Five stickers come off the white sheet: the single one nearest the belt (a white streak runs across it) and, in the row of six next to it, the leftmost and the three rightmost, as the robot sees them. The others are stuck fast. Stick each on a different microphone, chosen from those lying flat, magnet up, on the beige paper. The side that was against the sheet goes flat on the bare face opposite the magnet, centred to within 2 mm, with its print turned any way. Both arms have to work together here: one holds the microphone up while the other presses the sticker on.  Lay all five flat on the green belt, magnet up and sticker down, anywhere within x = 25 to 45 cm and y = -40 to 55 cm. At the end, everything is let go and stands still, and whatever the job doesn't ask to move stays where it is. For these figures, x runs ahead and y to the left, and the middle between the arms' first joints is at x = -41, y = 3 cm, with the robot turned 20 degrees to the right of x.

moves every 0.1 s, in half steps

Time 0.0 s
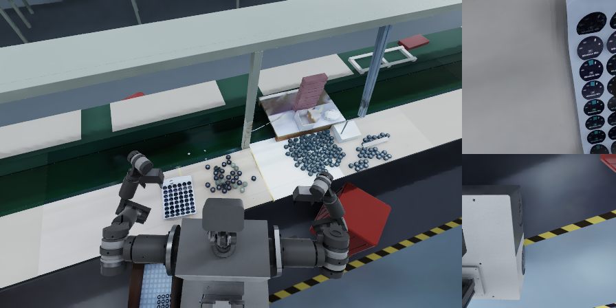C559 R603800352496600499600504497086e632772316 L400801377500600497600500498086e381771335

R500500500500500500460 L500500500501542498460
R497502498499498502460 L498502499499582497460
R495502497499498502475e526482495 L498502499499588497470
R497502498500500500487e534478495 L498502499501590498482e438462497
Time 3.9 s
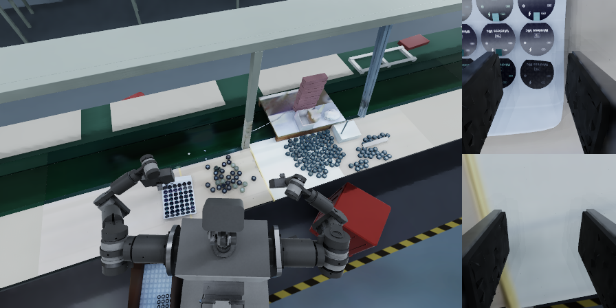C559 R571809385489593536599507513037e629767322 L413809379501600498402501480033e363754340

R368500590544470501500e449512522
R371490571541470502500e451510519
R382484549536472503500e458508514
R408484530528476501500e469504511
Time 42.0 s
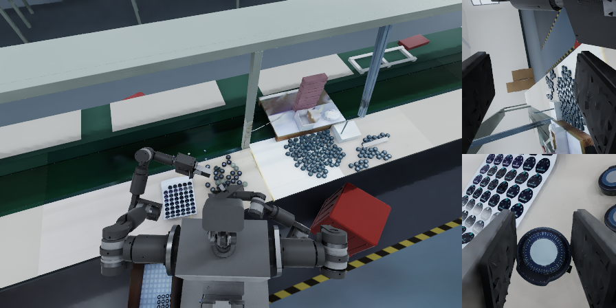C559 R480802365426561529560539570028e591784313 L482755374595521476481597512042e394773337

R522566499560468441500e493484526
R523544505545476458500e496488518
R515524507528486475500e498494511
R505508503509494489500e497496505
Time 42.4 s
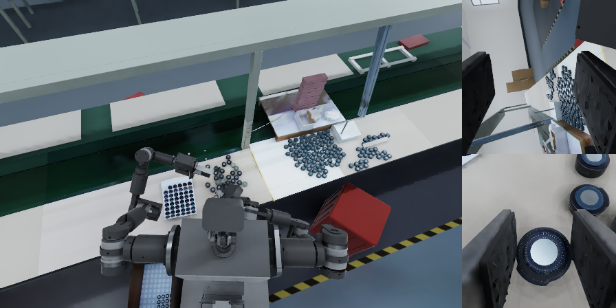C559 R484811366439570538553501585028e590782316 L482755374595521476481597512042e394773337

hold
hold
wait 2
R500510500 L498500499511504512500
R500520500 L498502499523510524500
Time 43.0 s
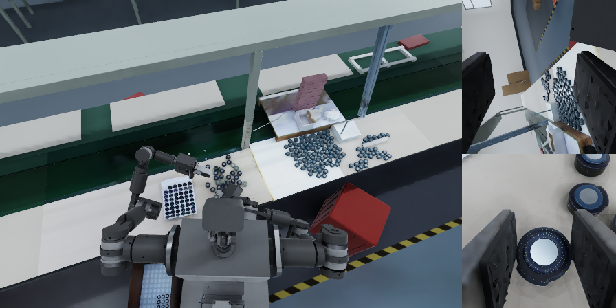C559 R484812366440571538553499585028e590781317 L482755373592529475475595518042e394770340

R500520500e522490518 L499500502525510528500
R500518500e524482529 L499500502525510528500
R503512502 L497502501525512528500
R502508501 L497502501525512528500
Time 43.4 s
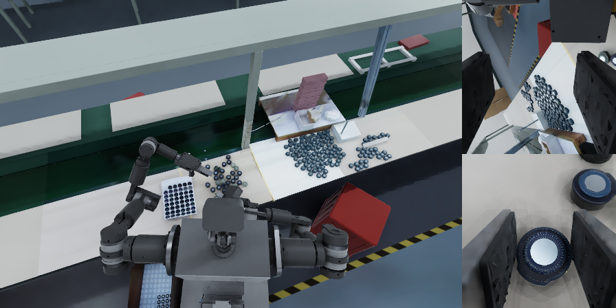C559 R484815366440571538552499585028e593779320 L482756373582552475459583538042e394759348

R500504500499500502514e512486519 L499500502526510526500
R500500500499500502509e513482525 L499500502525510525500
L499502502524512526500
L499500502525512528500
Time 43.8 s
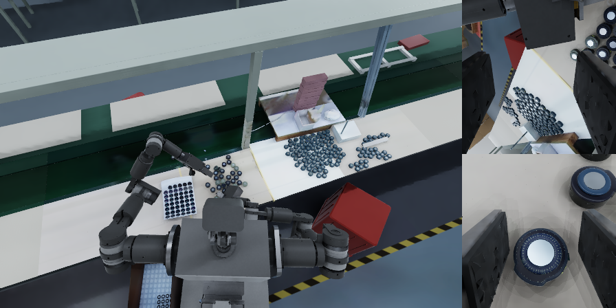C559 R484816367440571538553499585037e595777323 L481757374567572480448564556042e396748355

R500486500 L497492501525510528500
R500472500 L497484501525510528500
R515454510501504498500e509474531 L498474503525512528500
R530442516499508497500e514470537 L498464503526512526500
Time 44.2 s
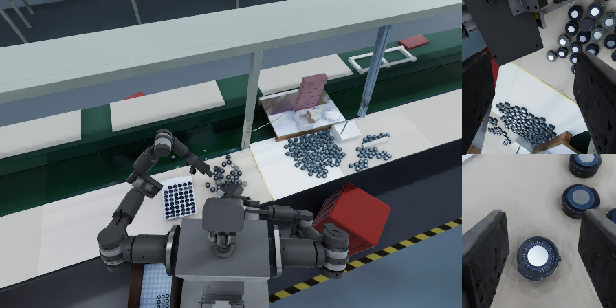C559 R486808367441571539554499584037e595775326 L480753374549587491442540571042e401736359

R520466513 L500476500515506514500e528466508
R504492505 L500494500e516498501
hold
hold
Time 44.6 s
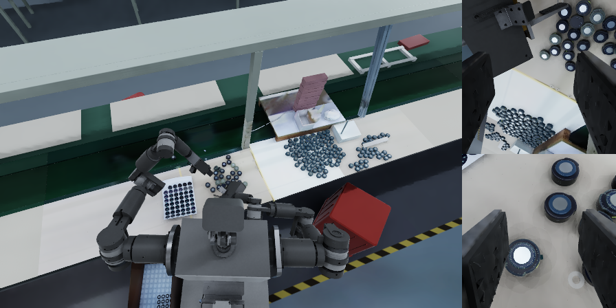C559 R488805369442571539555499583037e597773328 L480751374545589494442535574042e405732360

hold
R545506530498512499500e525502497
R648512595494536494500e576504488
R728512630490554489500e610500479
R693508594494544491500e588496480
